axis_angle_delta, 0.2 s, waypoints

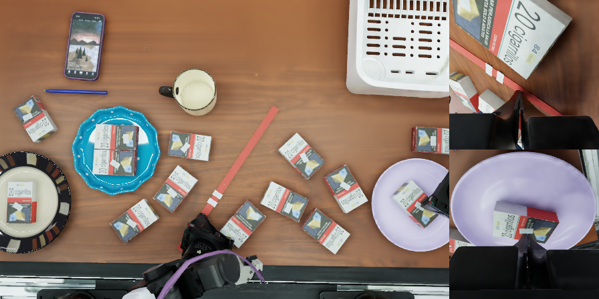R 226 -428 55, 6 -3 -100, -53 -85 -1, 0. L 185 45 15, 44 -29 -85, -83 24 -51, 0. Camera 278 -22 844, 8 2 -100, 0 -100 -2

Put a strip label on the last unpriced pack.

right position: 0.4 1.0 4.1; rotation: -0.55 -0.83 -0.01 3.0
left position: -0.1 0.2 -0.2; rotation: 0.29 0.95 0.09 1.2
